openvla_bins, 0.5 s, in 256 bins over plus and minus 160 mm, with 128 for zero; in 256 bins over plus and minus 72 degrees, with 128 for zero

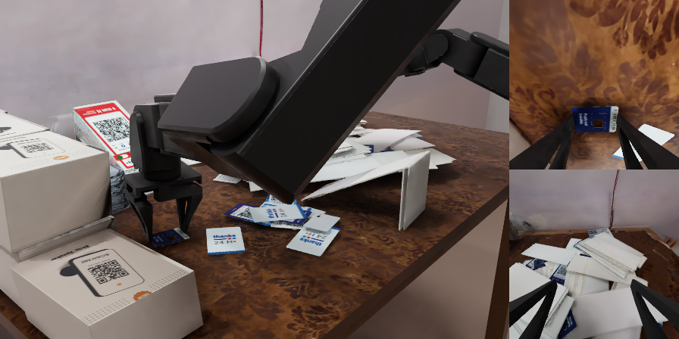R 265 -216 1113, -63 16 76, 73 -22 65, 99. L -137 93 789, 1 95 33, 86 -17 49, 54. Camera 358, -1 -94 -33

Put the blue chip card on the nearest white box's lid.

128 128 128 128 128 128 253 119 72 102 127 129 129 112
